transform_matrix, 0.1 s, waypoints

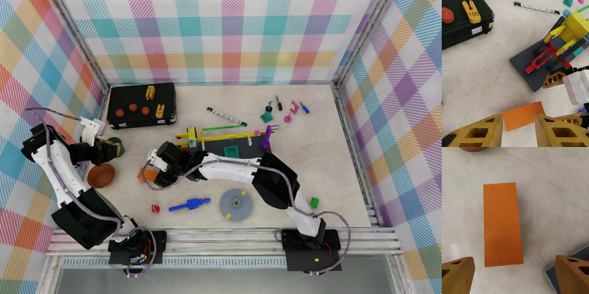R 234 227 93, 24 63 -74, 94 -33 2, 63. L 257 355 239, 54 -55 -64, -51 -82 27, 24. Camera -163 1 960, 50 1 -87, -1 -100 -1
right matrix: 0.227 0.944 0.238 0.234 0.700 -0.328 0.634 0.227 0.677 0.023 -0.736 0.093; gripper: 0.063
left matrix: 0.671 -0.511 0.537 0.257 -0.185 -0.817 -0.546 0.355 0.718 0.267 -0.643 0.239; gripper: 0.024

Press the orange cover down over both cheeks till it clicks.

right matrix: 0.190 0.962 0.196 0.231 0.679 -0.273 0.682 0.247 0.709 0.003 -0.705 0.083; gripper: 0.064
left matrix: 0.670 -0.514 0.535 0.257 -0.188 -0.815 -0.547 0.354 0.718 0.266 -0.643 0.239
